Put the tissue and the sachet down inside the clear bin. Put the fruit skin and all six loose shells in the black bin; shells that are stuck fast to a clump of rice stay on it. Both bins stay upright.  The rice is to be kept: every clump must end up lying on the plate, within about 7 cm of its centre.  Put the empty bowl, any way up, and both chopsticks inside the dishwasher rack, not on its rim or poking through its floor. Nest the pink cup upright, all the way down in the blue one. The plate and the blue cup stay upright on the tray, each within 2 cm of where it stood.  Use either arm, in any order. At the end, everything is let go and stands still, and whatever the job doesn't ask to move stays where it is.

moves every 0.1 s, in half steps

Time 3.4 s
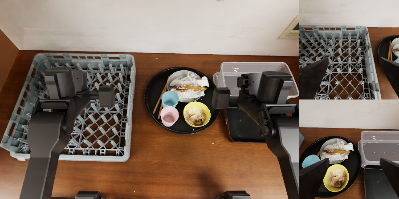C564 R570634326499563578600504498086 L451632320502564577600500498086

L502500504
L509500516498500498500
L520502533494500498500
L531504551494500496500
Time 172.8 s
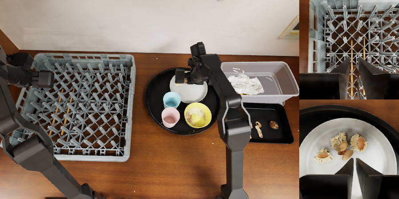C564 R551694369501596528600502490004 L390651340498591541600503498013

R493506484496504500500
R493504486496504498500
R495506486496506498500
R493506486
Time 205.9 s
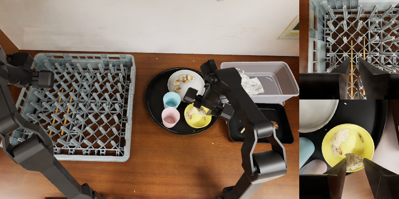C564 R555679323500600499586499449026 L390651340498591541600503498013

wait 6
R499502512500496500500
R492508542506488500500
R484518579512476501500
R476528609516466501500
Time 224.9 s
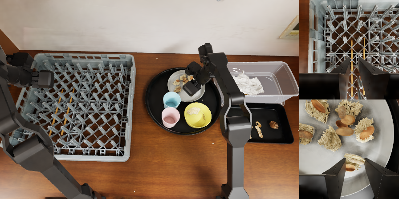C564 R557699365492598517578496563028 L390651340498591541600503498013

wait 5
R500498502502498500514
R498500500500500500508
R500480498502500500500
R500456500
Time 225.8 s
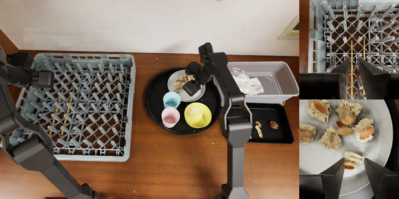C564 R557697365492598517578495563034 L390651340498591541600503498013

R500458500506500502475
R498468500506500502472
R500490500504500500485
R500498500502500500507
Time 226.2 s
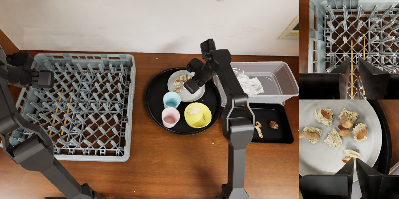C564 R557691365491598520578494563004 L390651340498591541600503498013

hold
hold
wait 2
R498498500
R495498490496506502500
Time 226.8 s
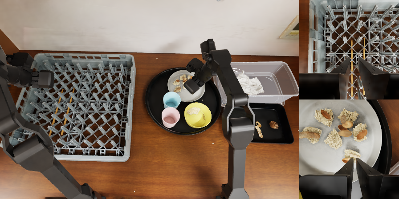C564 R557691365491598520578494562004 L390651340498591541600503498013

R493494482494516504500
R491494472492524504500
R486494463490530507500
R486494455490536507500
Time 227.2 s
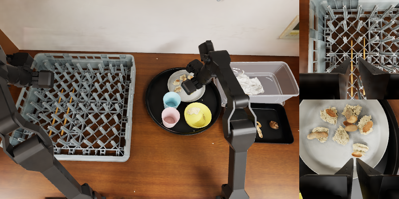C564 R554690359492598516588499548004 L390651340498591541600503498013

R483494447488542507500
R485494441486544507500
R485492439486546507500
R485494435486548505500
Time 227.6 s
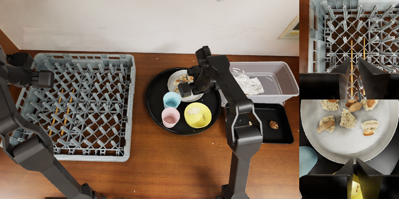C564 R551688348494599510598504518004 L390651340498591541600503498013

R487494433486550503500
R489498432486550503500
R491498432488546503500
R493498436488544501500
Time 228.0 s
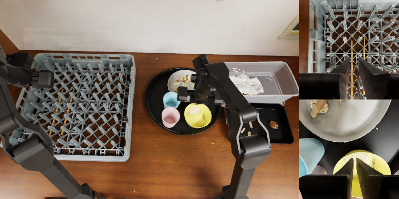C564 R549686335496600503599504484004 L390651340498591541600503498013

R495500442490540501500
R497502448492534498500
R498502458492528498500
R499500472494520500500
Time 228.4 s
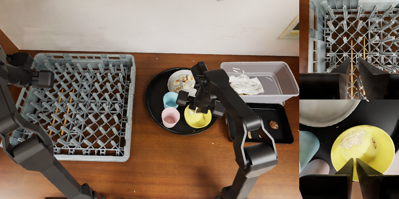C564 R549686326498600498593501462004 L390651340498591541600503498013

R499500480496512500500
R502500492
hold
hold
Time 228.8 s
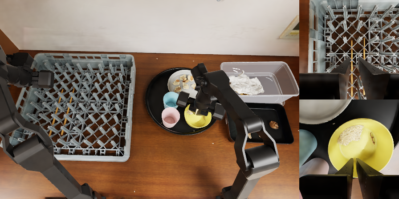C564 R549686324499600497591500459004 L390651340498591541600503498013

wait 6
R503514512498504502500
R508544534492510506500
R519572549487514511500
R518564543489512511500
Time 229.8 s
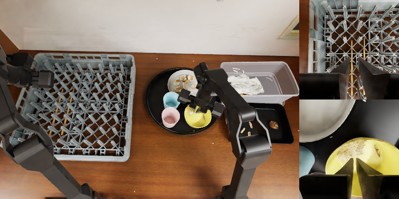C564 R552695331494599491588502452004 L390651340498591541600503498013

R509532520494506504500
R498508504
hold
hold
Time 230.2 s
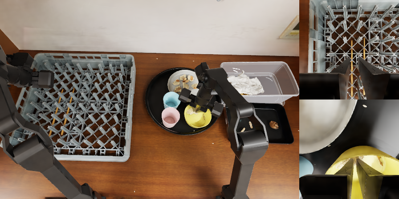C564 R552698332492599490587502451004 L390651340498591541600503498013

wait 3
R502502492
R503500486
R505502480
R505502478
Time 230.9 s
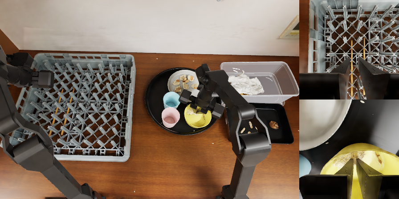C564 R552698330492599491587503451004 L390651340498591541600503498013

R503502478
R505502478
R505502478
R503502478
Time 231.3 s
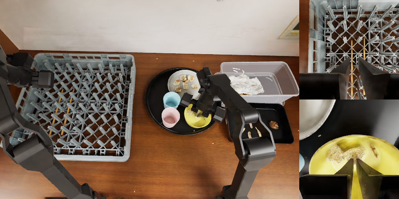C564 R553698326492599491587503451004 L390651340498591541600503498013

R501500486
R503500488
R503502486
R503500488
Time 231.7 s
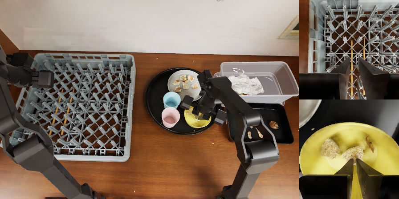C564 R554698323492599491587502451004 L390651340498591541600503498013

R502500492
hold
R500490498
R500480498
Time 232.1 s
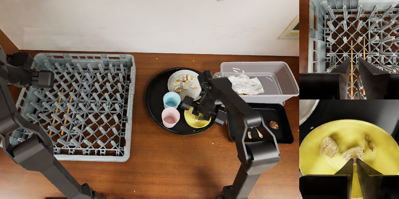C564 R554697323492599491587502451004 L390651340498591541600503498013

R501472512514500495536
R501470518525500487536
R501482512519500489521
R500494504508500498500
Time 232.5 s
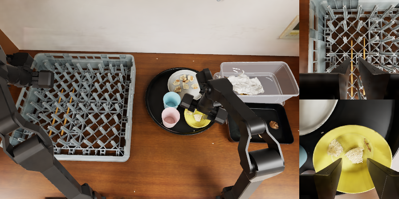C564 R554693325498600502587502451041 L390651340498591541600503498013

hold
hold
R500500500
hold
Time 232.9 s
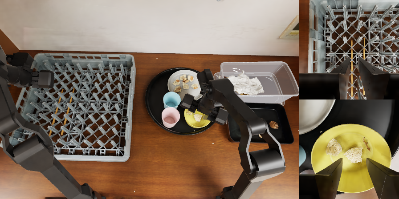C564 R554693324498600501587503451040 L390651340498591541600503498013

hold
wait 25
R500508500500492502500
R498526498502470504500
R496540494502454508500
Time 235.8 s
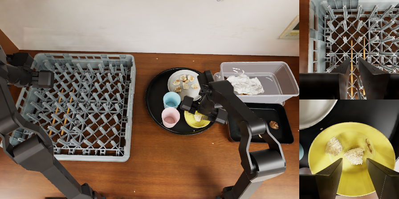C564 R554696324495600502593506463040 L390651340498591541600503498013

R496536492502460506500
R498520494500480502500
R498504498
hold
